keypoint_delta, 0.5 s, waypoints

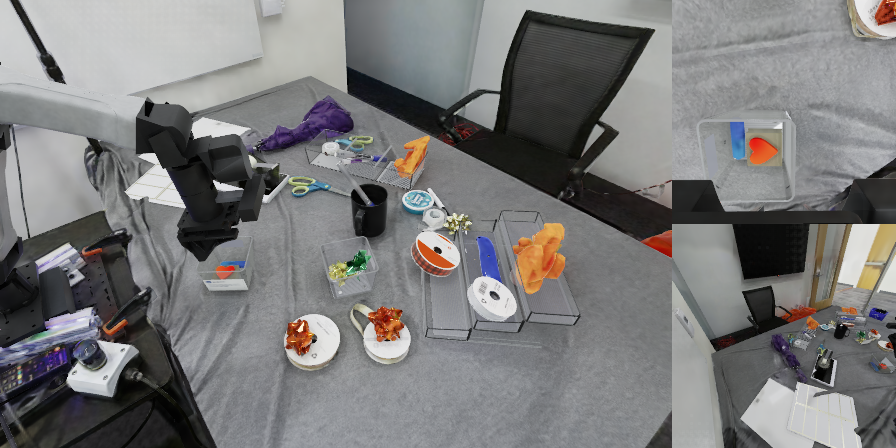R -281 497 492, 8 100 0, -2 0 -100, 34. Camera 623, -4 67 74, 100 6 0

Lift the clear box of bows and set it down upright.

R561549469435485540434502532
